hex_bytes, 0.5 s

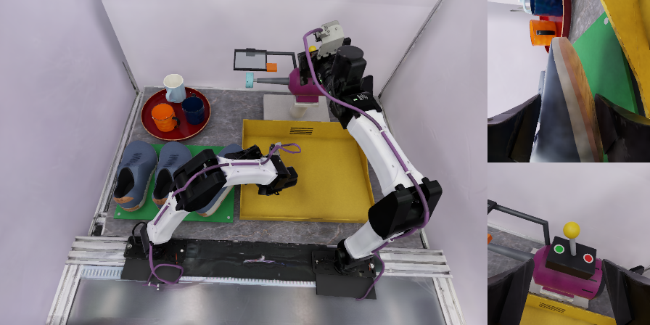R 221 513 642, -16 13 98, 95 -24 19, 83. L -25 788 462, -47 35 81, 36 91 -18, 65. Camera 903, 1 86 50, 100 -2 0

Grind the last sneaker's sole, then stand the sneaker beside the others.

7FF7FA8088008008000028008087FE8027F680F985
